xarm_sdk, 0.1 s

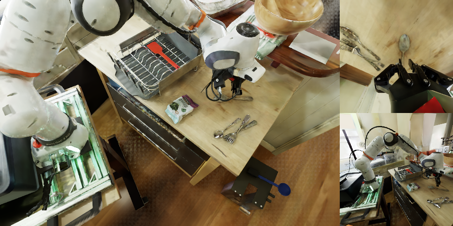R 728 -141 63, 15 -9 -98, 49 87 0, 28. Camera 242 -420 777, 22 40 -89, 88 -47 0
arm.set_servo_cartesian([728.1, -140.9, 62.7, -179.9, 10.2, 150.4])
arm.set_gripper_position(286)

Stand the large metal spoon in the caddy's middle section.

arm.set_servo_cartesian([728.0, -140.5, 61.2, -179.8, 10.2, 150.5])
arm.set_gripper_position(288)
